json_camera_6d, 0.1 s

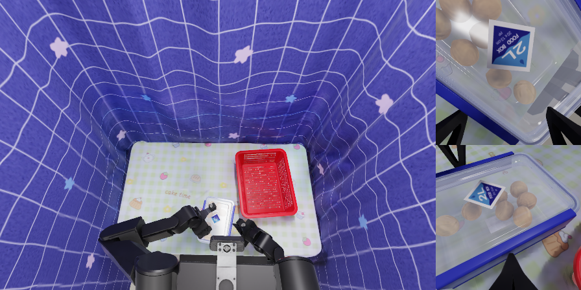R 77 367 1143, -64 -18 75, 63 -68 38, 0. L -67 365 1133, 29 50 82, 55 61 -57, 81. Camera 1299, -2 -46 -89
{"right": {"position": [0.077, 0.367, 1.143], "rotation": [-0.442, -0.710, -0.548, 0.626, -0.682, 0.379], "gripper": 0.000}, "left": {"position": [-0.067, 0.365, 1.133], "rotation": [0.781, -0.616, 0.100, 0.554, 0.611, -0.566], "gripper": 0.081}}

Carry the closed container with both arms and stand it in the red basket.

{"right": {"position": [0.062, 0.327, 1.094], "rotation": [-0.397, -0.697, -0.597, 0.632, -0.679, 0.374], "gripper": 0.000}, "left": {"position": [-0.058, 0.338, 1.083], "rotation": [0.794, -0.607, 0.033, 0.506, 0.629, -0.590], "gripper": 0.080}}
